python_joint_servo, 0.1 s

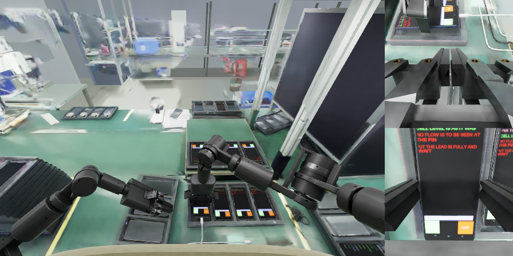R joints -33 103 29 -51 38 90 54, 488 -41 35, 10 1 -99, 1 -100 -1, 74. L joints -104 -76 132 -111 -50 76 39, 429 98 86, 2 -70 -71, -100 -3 0, 2. Torso joints 93. Base. Camera 113 0 753, 80 0 -61, 0 -100 0
right.servo_j([-0.574, 1.804, 0.503, -0.894, 0.666, 1.574, 0.937])
right.gripper.move(0.074)
left.servo_j([-1.812, -1.318, 2.303, -1.938, -0.866, 1.318, 0.678])
left.gripper.move(0.002)
torso.move(0.093)
base.move(0.000, 0.000, 0.000)

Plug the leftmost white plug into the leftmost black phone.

right.servo_j([-0.579, 1.805, 0.503, -0.886, 0.664, 1.567, 0.933])
right.gripper.move(0.062)
left.gripper.move(0.004)
